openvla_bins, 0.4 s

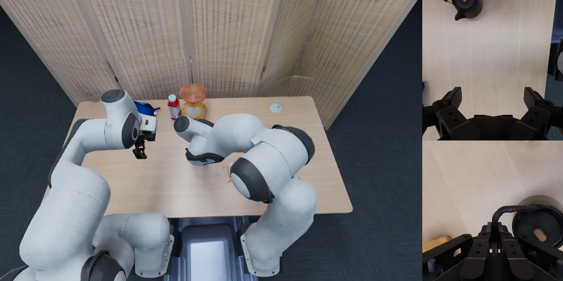R -52 2 1111, 19 20 96, -39 91 -12, 7. L -281 31 888, 2 50 87, 2 87 -50, 85. Camera 1100, 0 -50 -86

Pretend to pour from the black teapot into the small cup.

127 135 140 128 127 126 1 128 128 128 128 128 128 255
